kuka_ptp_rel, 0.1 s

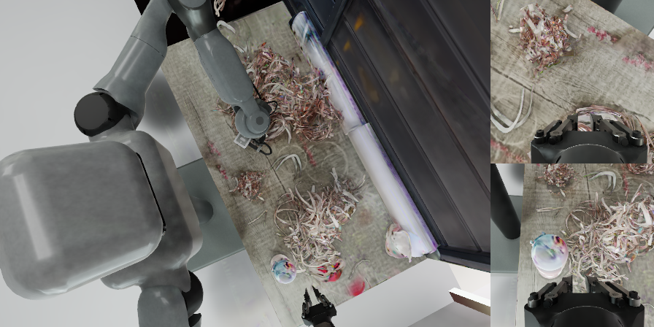R joints 57 -20 -84 113 15 -4 -87, 303 -389 234, 13 40 -91, 99 2 15, 21. L joints 142 52 -85 -118 -1 22 60, 332 127 112, 0 0 -100, -58 82 0, 20. Camera 211 -112 1220, 6 15 -99, 92 -39 0

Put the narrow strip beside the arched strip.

R: PTP_REL {A1 -15.92, A2 4.56, A3 14.36, A4 0.85, A5 -0.17, A6 1.78, A7 0.00}
R: GRIP(20.3)
L: PTP_REL {A1 -1.87, A2 -4.79, A3 2.28, A4 -2.97, A5 1.93, A6 -0.94, A7 0.20}
L: GRIP(20.4)
